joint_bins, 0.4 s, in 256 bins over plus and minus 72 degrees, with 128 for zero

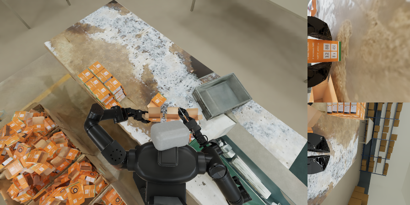R joints 47 -34 0 -155 -11 13 3, 352 -111 324, 86 50 -10, 51 -85 17, 3. L joints -82 49 -136 -88 -128 18 23, 360 111 27, -1 -73 -68, 100 0 -1, 47. Camera -9 51 1334, 37 2 -93, 4 -100 -1

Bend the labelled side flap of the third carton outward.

128 128 128 128 128 128 128 8 128 128 128 128 128 128 128 129
